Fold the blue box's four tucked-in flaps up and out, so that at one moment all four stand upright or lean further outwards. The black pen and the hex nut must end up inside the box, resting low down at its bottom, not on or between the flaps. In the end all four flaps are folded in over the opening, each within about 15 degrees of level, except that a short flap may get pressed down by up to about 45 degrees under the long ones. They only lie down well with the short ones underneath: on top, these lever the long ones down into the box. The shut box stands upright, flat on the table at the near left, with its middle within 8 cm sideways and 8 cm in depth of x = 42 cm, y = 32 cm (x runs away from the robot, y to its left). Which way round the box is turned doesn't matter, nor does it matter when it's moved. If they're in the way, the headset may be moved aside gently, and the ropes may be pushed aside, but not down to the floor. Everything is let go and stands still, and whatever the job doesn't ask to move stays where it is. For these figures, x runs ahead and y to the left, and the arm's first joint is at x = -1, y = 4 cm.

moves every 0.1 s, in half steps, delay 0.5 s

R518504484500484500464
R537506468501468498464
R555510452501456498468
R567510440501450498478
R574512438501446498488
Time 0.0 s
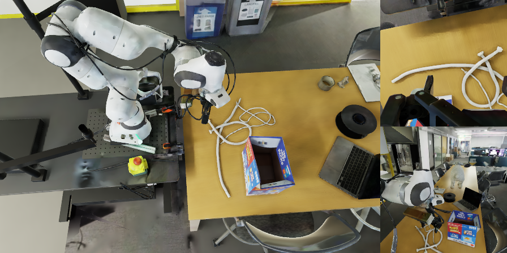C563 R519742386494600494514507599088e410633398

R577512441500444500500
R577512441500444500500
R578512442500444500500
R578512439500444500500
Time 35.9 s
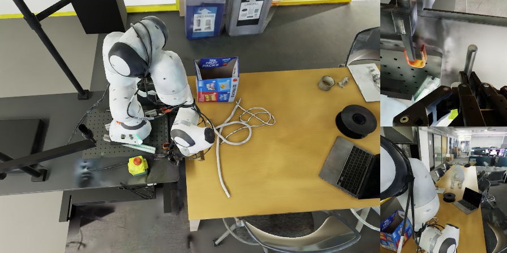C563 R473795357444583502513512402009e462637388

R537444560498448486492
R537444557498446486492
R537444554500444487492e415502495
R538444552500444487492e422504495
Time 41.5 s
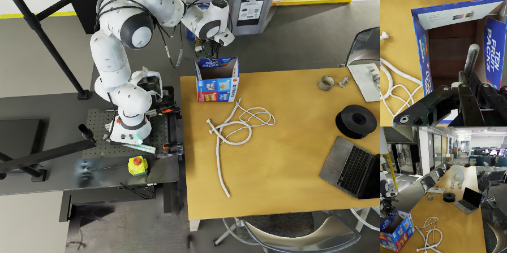C563 R535754480500600502501498600009e451634413

hold
hold
hold
hold
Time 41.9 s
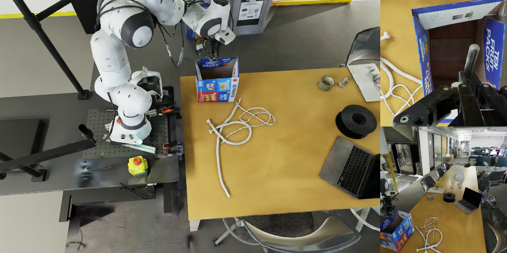C563 R535753481499600500501500600009e451634414

hold
R500530497
R501560498
R501584498
R504602501
R506608502
R509606502504496495492
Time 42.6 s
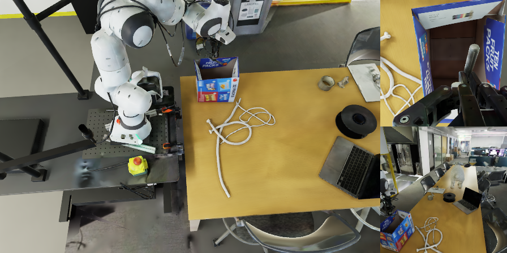C563 R535753481499600500501500600009e451634415

R509604502504494495492
R509602502504494495492
R507598501505496496492
R507598501505496496492
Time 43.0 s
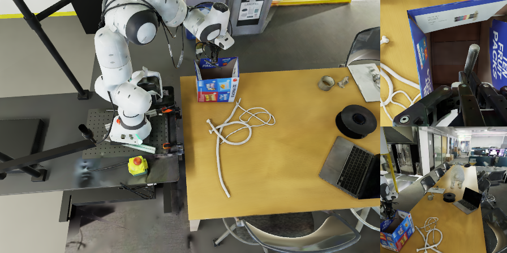C563 R534766480498600499503502600009e455637421

R507598501504496498492
R508572499
R507564501503496500492
R508556503504496501492
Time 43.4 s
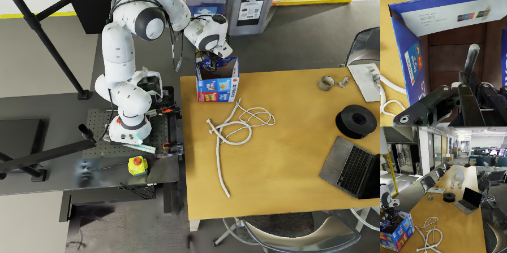C563 R535779481498600498502502600009e459641428

R495540504505496504492
R482528501505496506492
R470514499505496506492
R460504496504496508492
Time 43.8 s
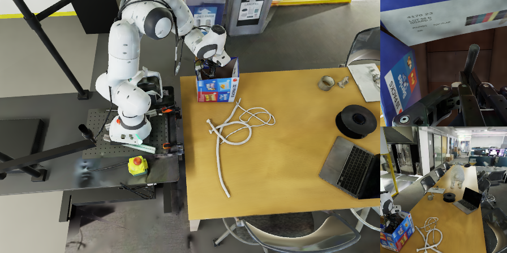C563 R534793480496600498502502600009e464647434

R467498494504498505492
R476494492
R486480489
R491466488
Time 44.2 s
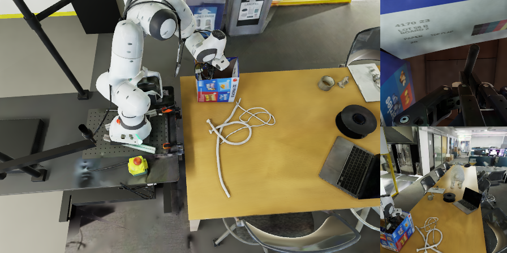C563 R531799480492600499502502600009e468650437

R494454488
R495446486
R507446485
R519450485
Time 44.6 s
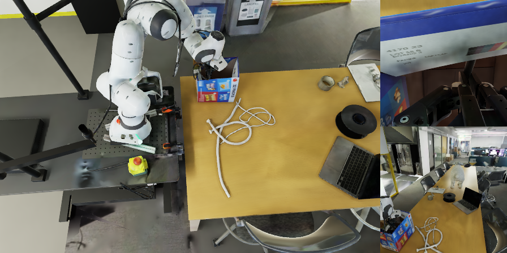C563 R528801481490599499502501600009e468650437

R526450482
R532446485
R529432485499494504492
R525418484498494509492
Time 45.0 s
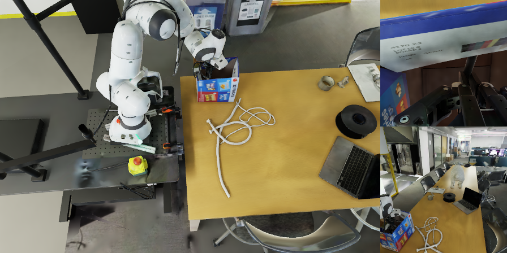C563 R528797482489599500502500600009e467648435

R511410483498494516492
R499406482500494520492
R478414480500494523492
R462424480500494526492
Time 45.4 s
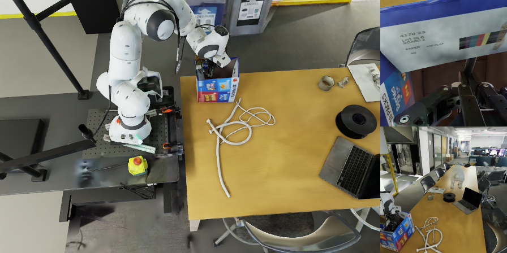C563 R531791482488599501503499600009e466646432

R448434482501496518492
R440442486503496510492
R436450488503496500492
R430456483502498494492
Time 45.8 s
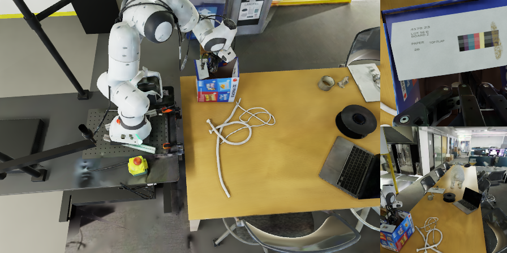C563 R532780482479598501503500600009e465644429

R428468479501500488492
R431480474499500482492
R453490476499500482492
R469494478499500484492
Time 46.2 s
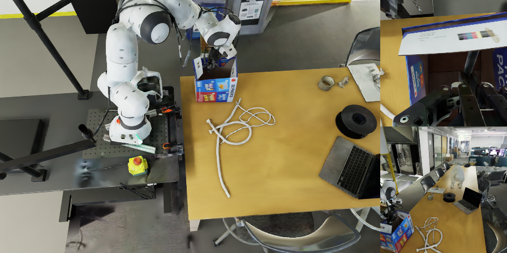C563 R526772481470595500501501600009e463642425

R509468482500500474492
R542442485501500463492
R561418490500500454492
R563404494503500451492
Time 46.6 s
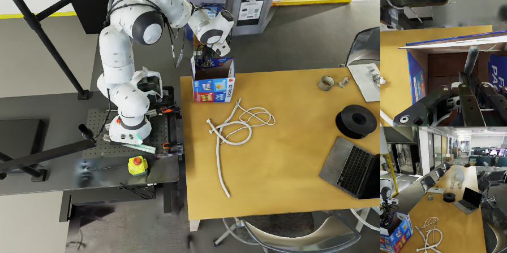C563 R518768481471596501501500600009e457638420

R541428494503500464492
R516458492503500477492
R502486491501500486492
R497500490500498490492
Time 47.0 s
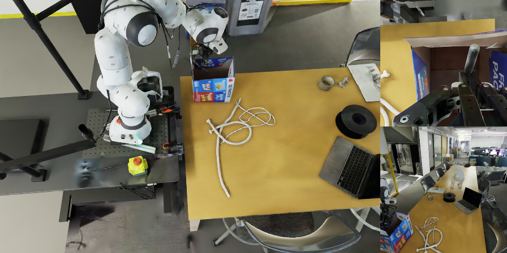C563 R520764480481598500501501600009e453635416

R498504493500498490492
R498502496502498491492
R496500495502500494492
R496496495
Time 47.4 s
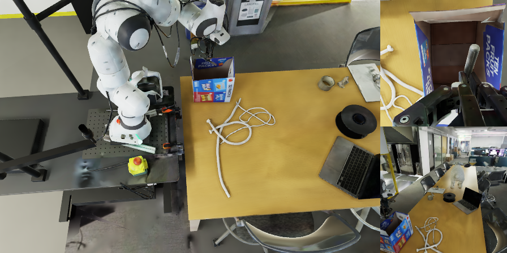C563 R527753480495600500501500600009e448633410

R499494494
R501496496
hold
hold
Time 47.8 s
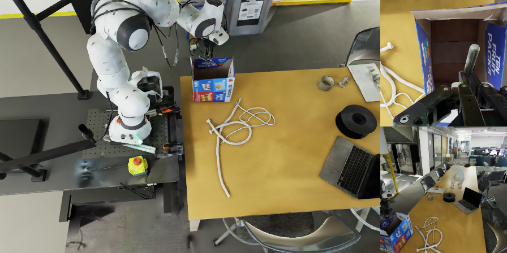C563 R527754479498600500501500600009e448633409

hold
hold
hold
hold
